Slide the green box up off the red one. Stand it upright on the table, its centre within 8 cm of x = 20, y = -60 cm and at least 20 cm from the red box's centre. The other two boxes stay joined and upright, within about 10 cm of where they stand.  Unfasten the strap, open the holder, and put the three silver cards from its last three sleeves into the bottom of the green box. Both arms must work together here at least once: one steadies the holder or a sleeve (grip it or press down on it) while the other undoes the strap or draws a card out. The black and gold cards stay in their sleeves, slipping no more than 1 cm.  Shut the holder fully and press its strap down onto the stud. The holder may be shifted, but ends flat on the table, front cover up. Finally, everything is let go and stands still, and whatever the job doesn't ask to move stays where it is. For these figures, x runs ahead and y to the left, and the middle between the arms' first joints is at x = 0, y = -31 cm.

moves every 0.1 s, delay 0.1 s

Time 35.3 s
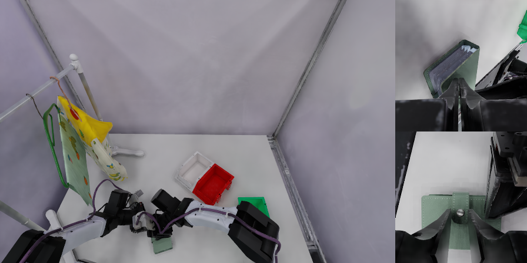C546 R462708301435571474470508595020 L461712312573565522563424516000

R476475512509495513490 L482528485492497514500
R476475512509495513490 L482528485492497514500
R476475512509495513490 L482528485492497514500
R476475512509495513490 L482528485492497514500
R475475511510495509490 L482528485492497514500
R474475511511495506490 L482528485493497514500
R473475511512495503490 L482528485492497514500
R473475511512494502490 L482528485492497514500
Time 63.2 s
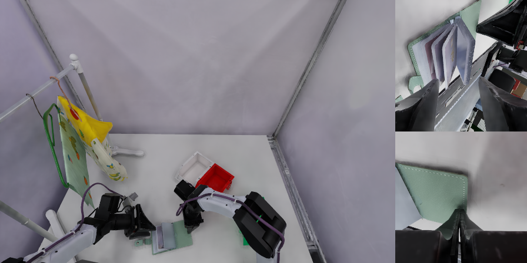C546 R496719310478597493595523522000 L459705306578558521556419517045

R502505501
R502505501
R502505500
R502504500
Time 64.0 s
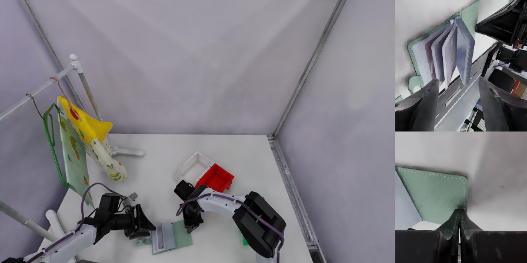C546 R496719310478597494595522520000 L459705306578558522556419517045

R502503500 L497512499503505489500
R502503500 L501511494504506488500
R502503500 L505505494506507488500
R502503500 L506504494507507488500
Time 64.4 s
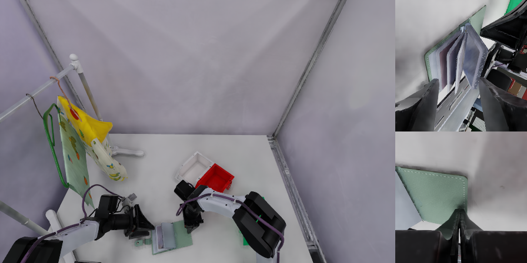C546 R496719310478597494595522520000 L458710308582553521550415518045

R502503500 L507503495506506489500
R502503500 L508502495505505491500
R502503500 L509501495505504492500
R502503500 L508499494504503493500
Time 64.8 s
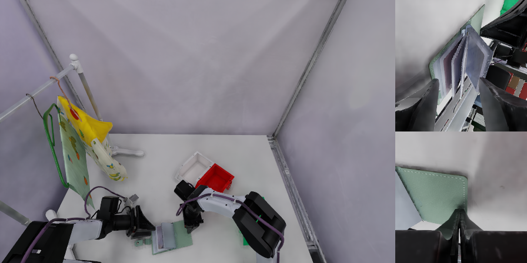C546 R496719310478597494595522520000 L459712309585548521546412513045

R502503500 L506498493502502494500
R502503500 L506496491500503495500
R502503500 L505496490499503495500
R502503500 L505497488498504496500
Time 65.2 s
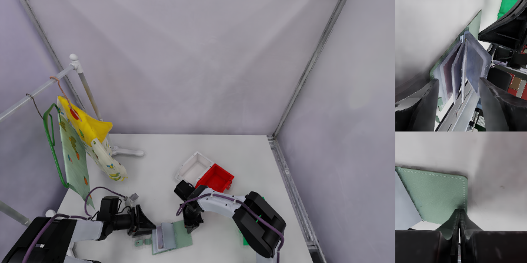C546 R496719310478597494595522520000 L459713310586546523544411511045

R502503500 L505497488498504496500
R502503500 L504498488498503497500
R502503500 L503499491498502498500
R502503500 L502499495
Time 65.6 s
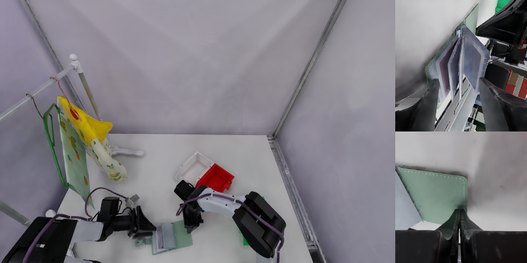C546 R496719310478597494595522520000 L460712307588544520542410511045

R502503500
R502503500
R502503500
R502503500
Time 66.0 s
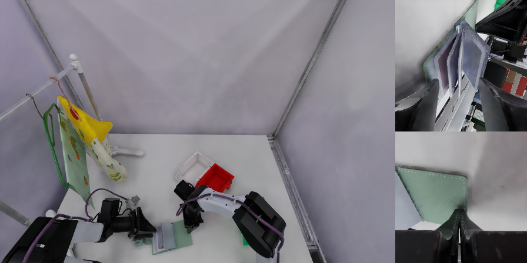C546 R496719310478597494595522520000 L460712307588543519542410512045

R502503500
R502503500
R502503500
R502503500
R502503500
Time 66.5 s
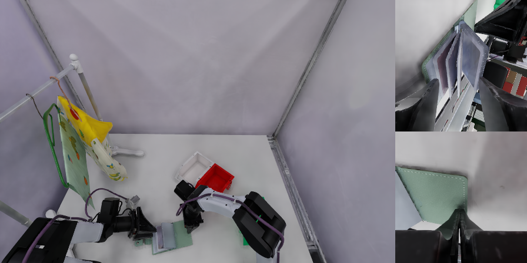C546 R496719310478597494595522520000 L460712307588543520541410511045

R502503500 L502501501
R502503500 L505501502
R502503500 L506501502
R502503500 L507502503
R502503500 L507504503
R502503500 L506505503500497502500
